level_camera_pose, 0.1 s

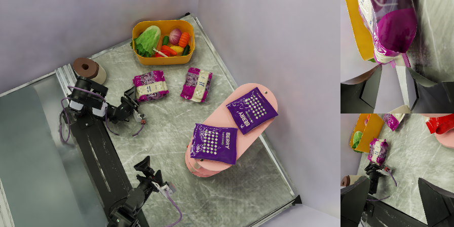R -63 1128 123, 52 31 80, 49 66 -57, 83. L -183 1338 524, 64 25 73, -20 97 -16, 41. Camera 1372, 0 96 29, 100 0 0
R484782281552531580549566443083 L454835381564525573480597484041

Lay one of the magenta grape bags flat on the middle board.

R484781281552530580550565443085 L459835380569525568480597485039
